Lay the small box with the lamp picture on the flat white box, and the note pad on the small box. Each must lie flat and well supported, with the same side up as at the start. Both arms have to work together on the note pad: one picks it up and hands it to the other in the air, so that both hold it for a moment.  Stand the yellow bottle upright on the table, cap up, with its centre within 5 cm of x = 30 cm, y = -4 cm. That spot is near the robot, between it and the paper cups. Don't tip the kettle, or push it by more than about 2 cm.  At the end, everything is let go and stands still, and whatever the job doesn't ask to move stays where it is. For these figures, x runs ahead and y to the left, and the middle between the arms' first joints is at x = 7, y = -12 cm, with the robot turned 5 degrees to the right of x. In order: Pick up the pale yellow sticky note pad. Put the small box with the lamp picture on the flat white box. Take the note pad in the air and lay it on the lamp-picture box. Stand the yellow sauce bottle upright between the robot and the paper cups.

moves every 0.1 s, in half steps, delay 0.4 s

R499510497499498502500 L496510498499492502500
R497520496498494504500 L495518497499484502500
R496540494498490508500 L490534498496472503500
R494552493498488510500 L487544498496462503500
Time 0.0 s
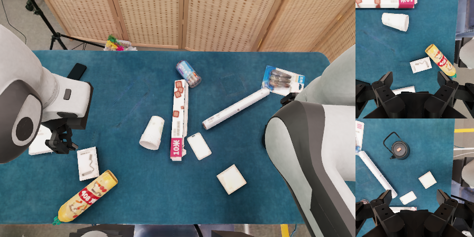C569 R566637294502600502497502400085e560555174 L439640296501600499498499400085e435555179

R495562491498486510500 L485554499496458505500
R494562493498486510500 L484556497496454505500
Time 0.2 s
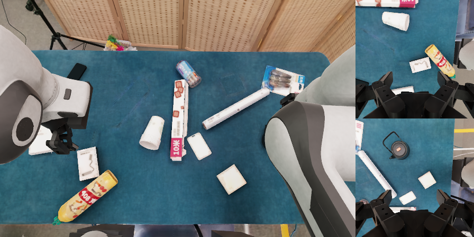C569 R566638294501600501498501400085e560554174 L439641296500600498503498400085e435555179

R493562492498486513500 L485556495496454505500
R494562490498486513500 L484554497496454505500
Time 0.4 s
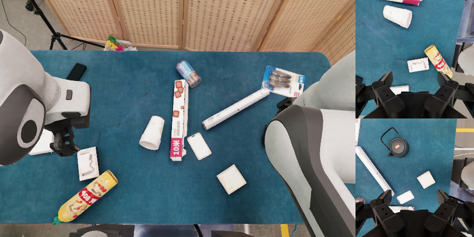C569 R566644292498600500503500400085e561554175 L437646295500600496519496402085e437554180

R494562490497484512500 L486554498496454505500
R494562490497484512500 L486554498496454505500
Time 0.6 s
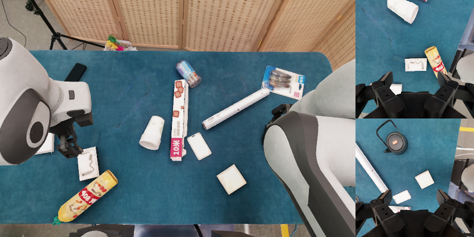C569 R565651291494600498508499400085e563553177 L435651294499600494536495407085e439553183

R494562493497486512500 L484556497497454505500
R494562493498486513500 L484556497496454505500
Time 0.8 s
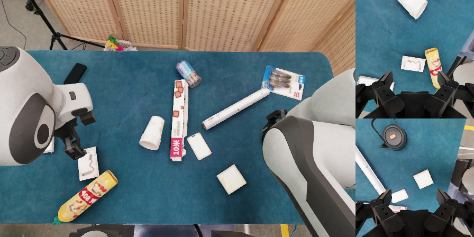C569 R565657290490599497514499401085e564552180 L433657293498600492552494415085e441551187

R493562492497484512500 L484556497496454505500
R493562492497486512500 L483554499496452505500
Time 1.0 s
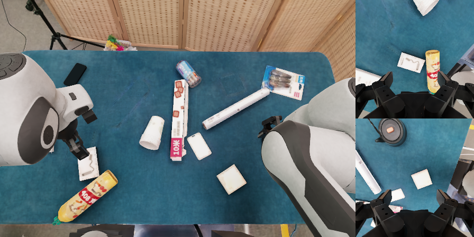C569 R564664288486599494520497402085e566551183 L432663293498599490566493426085e443550191

R495562491497486512500 L484554497496452505500
R494562490498486513500 L485554495496454505500
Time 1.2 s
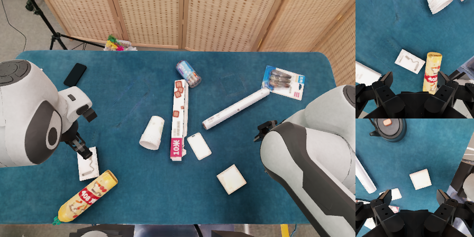C569 R564670287483598493525497403085e567549188 L430669292498599488579494439085e443549195

R494562490498486513500 L486556498496454505500
R493562492498484510500 L486556498496454505500
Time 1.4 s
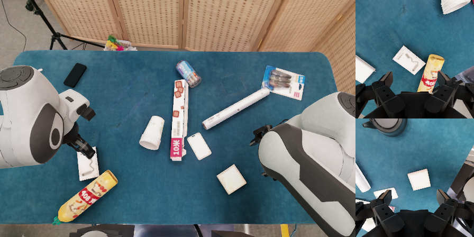C569 R563675286480597491530497405085e568548193 L428673292499599486586494450085e444548200

R493562492497484512500 L484558497496454505500
R492562494497486512500 L484558497496454505500
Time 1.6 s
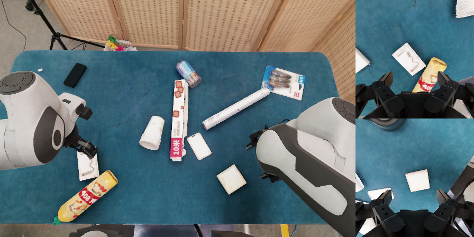C569 R563683284475596488536497407085e569547201 L426680291501599484596495471085e443547207

R493556497499488511500 L488556497496460505500
R491550496498488508500 L491554496496464505500
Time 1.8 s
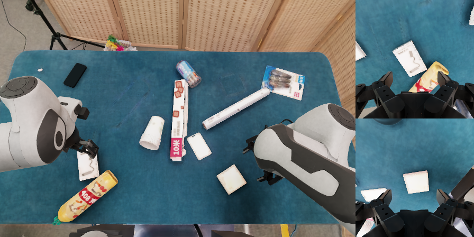C569 R562690283473595485542498409085e569547209 L424686290502598482599496489085e441547213

R491532496498490508500 L495542497498476504500
R494522499499494506500 L497534496499486502500
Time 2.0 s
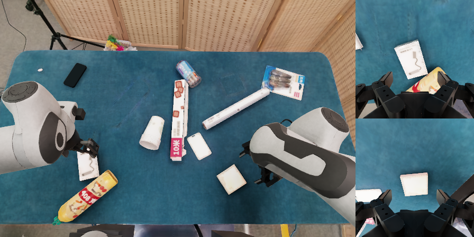C569 R561696282469593482547498412085e568547218 L423692289504598481600497507085e439547220

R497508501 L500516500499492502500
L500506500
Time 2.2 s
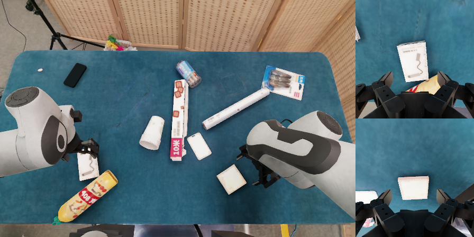C569 R560701281467592480551499414085e566548226 L422697289505598480598499521085e437547226

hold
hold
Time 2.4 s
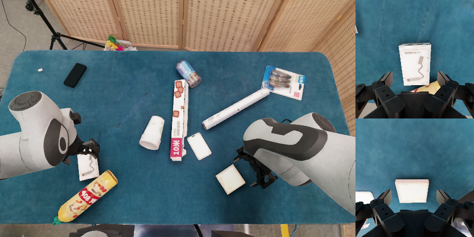C569 R560704280466592479553500415085e565549230 L421700288506598480597500525085e435548230

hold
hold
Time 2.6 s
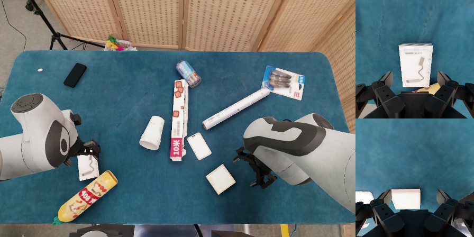C569 R560704280465591479553500415085e564549231 L421701288505598479596500527085e434548231

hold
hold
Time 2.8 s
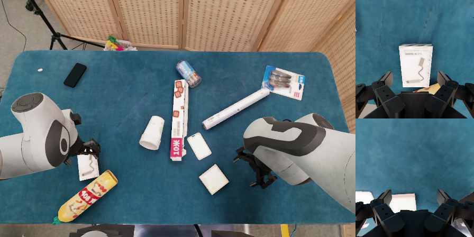C569 R559704280465591479553500415085e564549231 L421701288505598479596500527085e434548231

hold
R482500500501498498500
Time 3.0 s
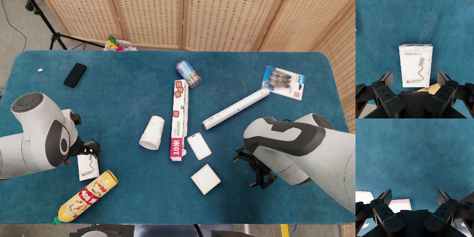C569 R559704280465591479553500415085e564549231 L421701288505598479596500527085e434548231

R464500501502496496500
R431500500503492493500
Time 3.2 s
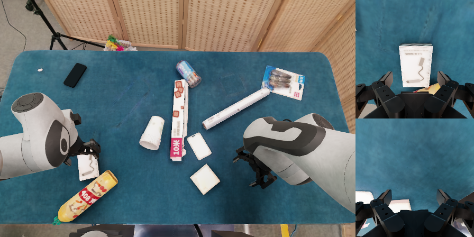C569 R559704280465591479553500415085e564549231 L421701288505598479596500527085e434548231

R412500498507490490500
R410500497507492490500
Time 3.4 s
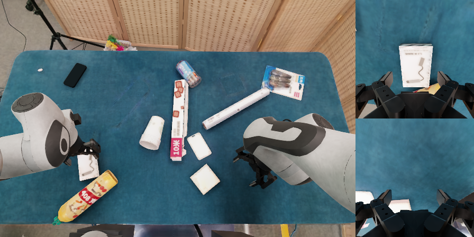C569 R559704281466591479554500416085e564549231 L421701288505598479596500527085e434548231

R418500496506494492500
R445498498503494495500
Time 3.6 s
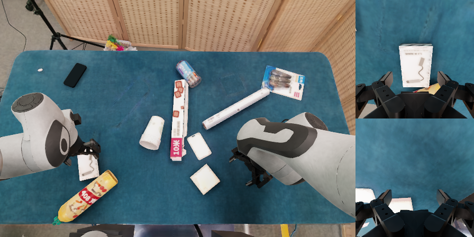C569 R553704281468592478556500417085e562549230 L421701288505598479596501527085e434548231

R462498500
R487500500
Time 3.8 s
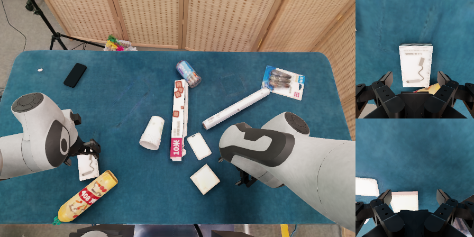C569 R542705280473594480560500420085e559549229 L421701288505598479596501527085e434548231

R497500501
hold
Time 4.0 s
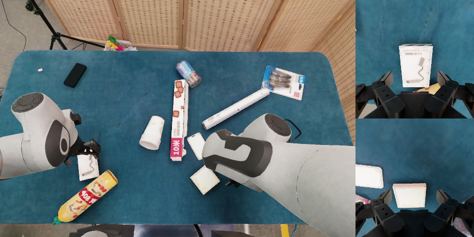C569 R535704280475595480562500421085e557549229 L421701288505598479596501527085e434548231

hold
hold
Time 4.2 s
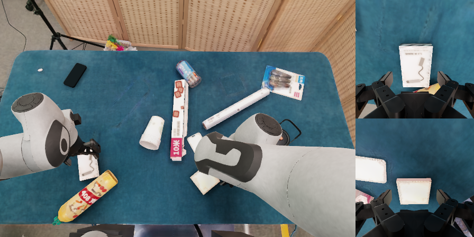C569 R533704280476595480562500421085e557549229 L421701288505598479596501527085e434548231

R497516496503500499500 L503516499
R495528496 L504530497
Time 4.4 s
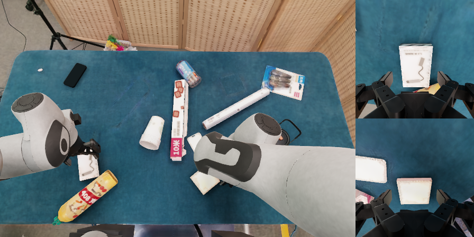C569 R534704280476595480562499421085e556549229 L421701288505598479596501527085e434548232

R494534493 L504536497
R495522497 L501526498
R494512499 L501516498
R496512498 L501514498
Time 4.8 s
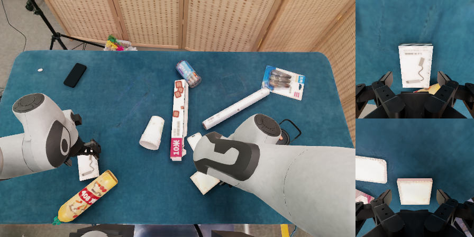C569 R533707280476595481562500421085e554550231 L422704288505598479596501527085e433549234

R497514496 L500516496
R496512498 L499514497
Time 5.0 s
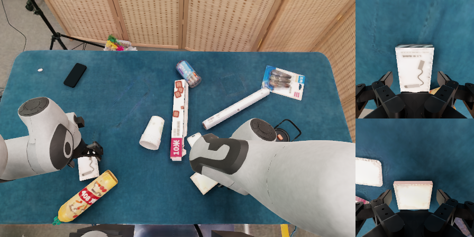C569 R533709279476595481562500421085e553550234 L422707287506598479596500527085e432550237

R496512498 L499514497
R496510500 L498510499
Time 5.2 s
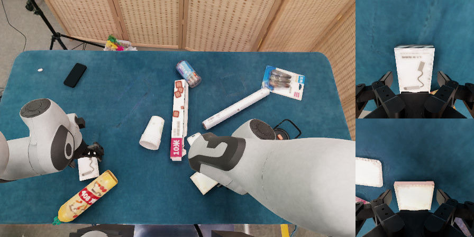C569 R532711279476595481562500421085e551551235 L423709287506598479596500527085e431550239

R497504501500500500460 L498504499502500501460
R499498502500500500460 L497498501502500501460
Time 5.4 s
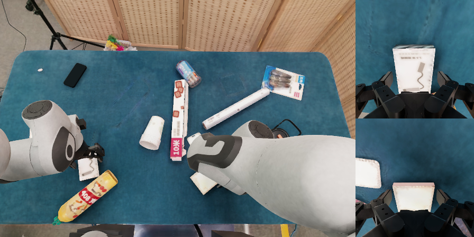C569 R532712279476595481562500421085e550552236 L423710287506598479596500527085e430551240

R500498500500500500460 L500496500502500501460
R501500498500500500460 L501498498500500500460
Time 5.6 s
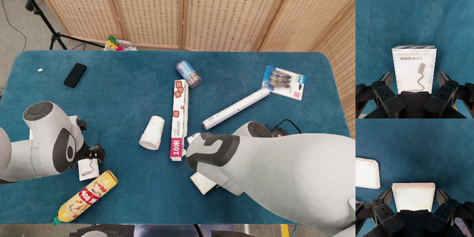C569 R532713278476595481562500421085e550552238 L423711286506598479596500527085e429551242

R501500498500500500460 L501498498500500500460
R501500498500500500460 L501500498501500498460
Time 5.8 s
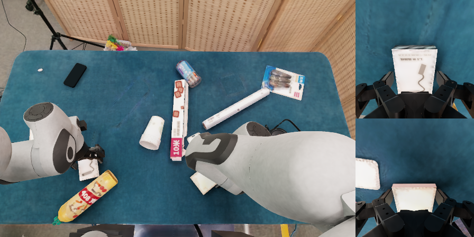C569 R532713279476595481562500421078e549552238 L422712287505598479596500527077e429551242

L501500498501500498460
L500500500500500500460
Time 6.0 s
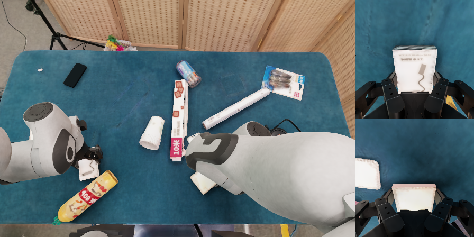C569 R532713279476595481561500421074e549552238 L422711287505598480596501527058e429551242

hold
R500482500 L497484501
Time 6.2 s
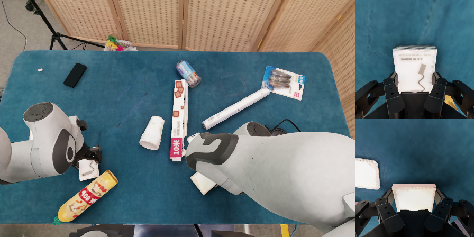C569 R532713279476595481561500421074e549552238 L422711287505598480596500527058e429551241

R500464500500502500490 L493466506
R497432501500506500490 L482436514
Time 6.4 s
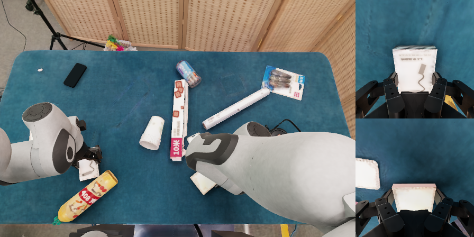C569 R532713279476595481561500421074e549552238 L422711287506598480596500527058e429551241

R496416498498508499490 L474420521
R478410505498510499490 L444442538500502500490
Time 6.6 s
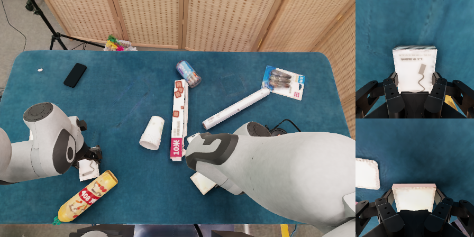C569 R532712279476595482562500421074e550552236 L422711287505598480596500527059e430551240

R462412511498510499490 L420472548
R435432520498512499490 L404502554498504499490
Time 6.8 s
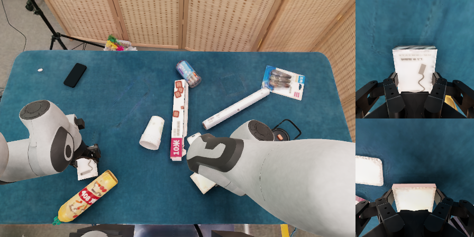C569 R531706279476595482560500420074e555549229 L421705288505598480596501527059e432549235

R423446527498512499490 L407504556
R414464532500512500490 L411498557498504499490
